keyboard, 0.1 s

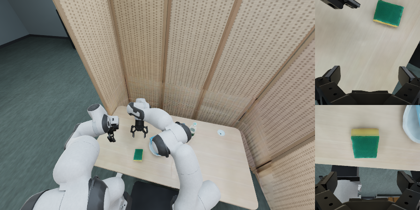R -138 969 544, -4 75 -66, 100 0 -6, 85. L -307 852 488, 13 99 2, 20 0 -98, 85. Camera 1129, 1 72 69, 100 -2 0

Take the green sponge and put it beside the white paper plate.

R> x1
